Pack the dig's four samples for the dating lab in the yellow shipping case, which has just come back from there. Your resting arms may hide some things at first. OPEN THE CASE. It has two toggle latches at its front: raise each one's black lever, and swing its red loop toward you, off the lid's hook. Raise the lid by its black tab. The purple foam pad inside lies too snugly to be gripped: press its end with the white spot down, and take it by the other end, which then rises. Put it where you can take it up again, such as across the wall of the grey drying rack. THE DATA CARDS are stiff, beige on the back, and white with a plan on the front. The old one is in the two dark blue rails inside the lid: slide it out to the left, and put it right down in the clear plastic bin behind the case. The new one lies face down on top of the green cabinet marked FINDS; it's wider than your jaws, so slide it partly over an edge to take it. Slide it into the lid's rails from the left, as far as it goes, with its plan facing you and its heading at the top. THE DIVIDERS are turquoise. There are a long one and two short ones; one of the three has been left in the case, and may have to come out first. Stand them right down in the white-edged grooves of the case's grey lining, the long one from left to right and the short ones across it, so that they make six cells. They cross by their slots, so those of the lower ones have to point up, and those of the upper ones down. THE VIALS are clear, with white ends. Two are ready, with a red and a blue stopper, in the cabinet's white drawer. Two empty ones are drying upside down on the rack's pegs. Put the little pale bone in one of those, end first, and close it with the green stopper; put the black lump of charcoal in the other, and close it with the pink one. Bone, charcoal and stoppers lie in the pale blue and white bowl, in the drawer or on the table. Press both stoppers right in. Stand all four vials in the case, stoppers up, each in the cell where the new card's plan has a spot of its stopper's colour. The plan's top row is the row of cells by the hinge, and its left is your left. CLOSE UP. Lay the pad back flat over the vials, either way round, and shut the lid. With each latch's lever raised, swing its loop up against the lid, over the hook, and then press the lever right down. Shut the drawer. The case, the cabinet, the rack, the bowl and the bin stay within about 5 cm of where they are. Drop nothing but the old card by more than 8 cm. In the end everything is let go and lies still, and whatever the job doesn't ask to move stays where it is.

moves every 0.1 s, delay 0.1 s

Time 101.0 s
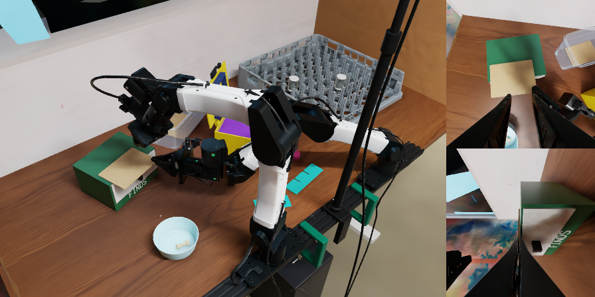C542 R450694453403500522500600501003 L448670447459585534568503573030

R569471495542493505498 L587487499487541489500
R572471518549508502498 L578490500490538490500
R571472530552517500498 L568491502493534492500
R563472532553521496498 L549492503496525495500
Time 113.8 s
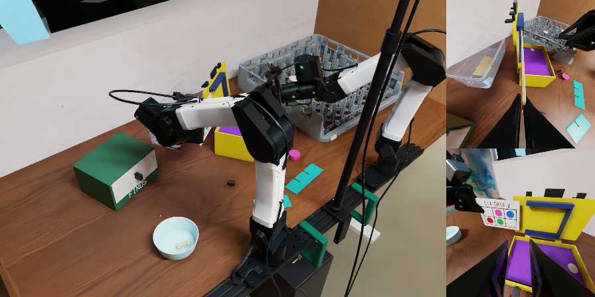C542 R520670496404526508509502600030 L483676470532550580595487470003

R505510496502497498500 L503503499
R505511497501497498500 L503503499
R505510497501497498500 L502502499
R504508497 L501501499
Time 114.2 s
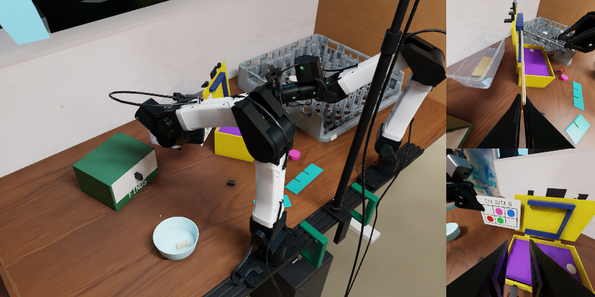C542 R520672496404527507508500600030 L483677469533550580594486470003

R502505497
R501502499
hold
hold
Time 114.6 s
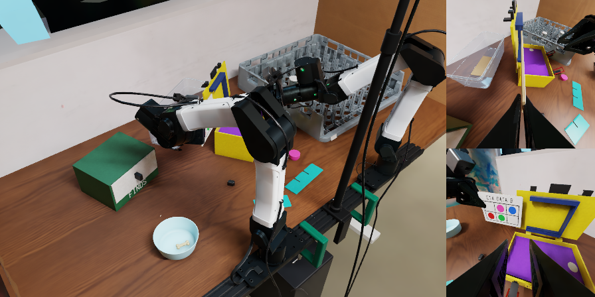C542 R521673496404528506506500600030 L483677469533550580594486470003

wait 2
L500501504500501500498
L501501508500501499498
L502502512501501498498
L501502513
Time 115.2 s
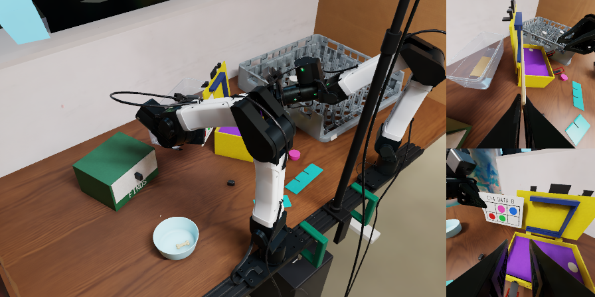C542 R521673496404528506506500600030 L484677471534549580594486468003

L501501509
L501501504499499497498
L500501502
hold
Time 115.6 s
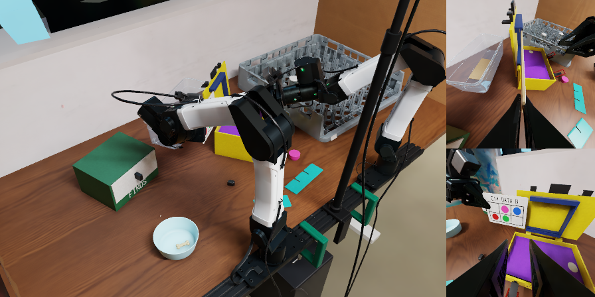C542 R521673496404528506506500600030 L484677473535548580594485468003

L500501504
L501501506
L502501508
L502502509
